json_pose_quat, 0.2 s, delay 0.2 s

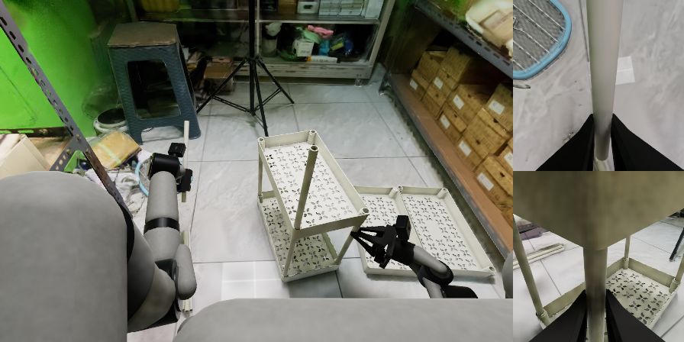R 421 -210 225, 51 85 -8, 86 -51 0, 14. L 608 294 208, 54 -6 -84, -9 -100 2, 14. Base. Camera 64 62 827, 70 -1 -72, 0 -100 1
{"right": {"position": [0.421, -0.210, 0.225], "rotation": [0.335, -0.640, -0.362, -0.589], "gripper": 0.014}, "left": {"position": [0.608, 0.294, 0.208], "rotation": [0.020, 0.958, -0.041, 0.281], "gripper": 0.014}, "base": [0.000, 0.000, 0.000]}

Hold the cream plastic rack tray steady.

{"right": {"position": [0.421, -0.211, 0.225], "rotation": [0.345, -0.634, -0.374, -0.583], "gripper": 0.000}, "left": {"position": [0.633, 0.273, 0.240], "rotation": [0.033, 0.942, -0.075, 0.324], "gripper": 0.000}}
